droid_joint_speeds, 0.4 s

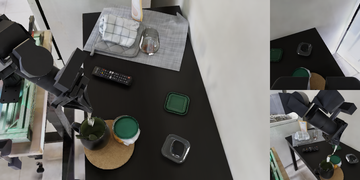R joints -45 99 105 -46 -18 -15, 350 -292 303, 74 -31 -60, -37 -93 2, 1. Camera 448 -585 880, 4 51 -86, 100 -8 0

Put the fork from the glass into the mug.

[0.00, -0.09, -0.43, 0.34, 0.00, 0.00, 1.00]
